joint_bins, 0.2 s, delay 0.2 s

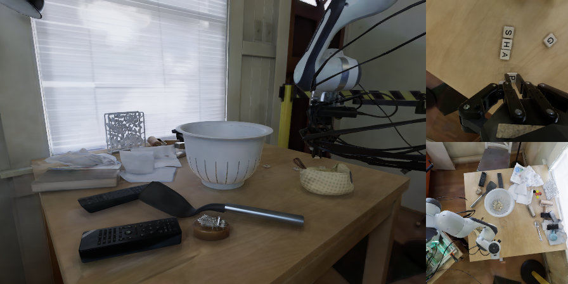R joints -19 37 -32 -117 36 146 9, 362 -461 38, 2 -1 -100, 99 10 1, 17. Camera 503 455 275, 24 -94 -23, -97 -25 1

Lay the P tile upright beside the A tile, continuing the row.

127 129 130 126 131 131 125 1
